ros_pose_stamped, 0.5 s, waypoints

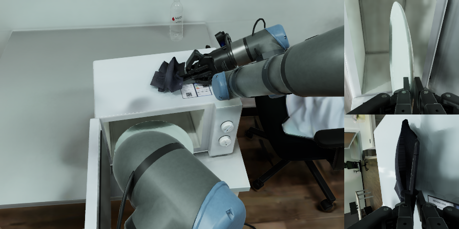R 666 -95 292, 9 87 -48, -5 -48 -88, 11. L 406 -37 142, 89 38 -24, -22 -9 -97, 9. Camera -122 -3 961, 68 -5 -73, -8 -100 0
right_pose: {position: {x: 0.6658, y: -0.0954, z: 0.2917}, orientation: {x: -0.860, y: 0.047, z: -0.025, w: 0.508}}
right_gripper: {position: 0.0107}
left_pose: {position: {x: 0.4060, y: -0.0372, z: 0.1421}, orientation: {x: -0.656, y: 0.436, z: -0.340, w: 0.514}}
left_gripper: {position: 0.0094}

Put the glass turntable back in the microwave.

right_pose: {position: {x: 0.6646, y: -0.1122, z: 0.2832}, orientation: {x: -0.862, y: 0.047, z: -0.026, w: 0.503}}
right_gripper: {position: 0.0000}
left_pose: {position: {x: 0.4060, y: -0.0373, z: 0.1418}, orientation: {x: -0.656, y: 0.436, z: -0.340, w: 0.513}}
left_gripper: {position: 0.0000}
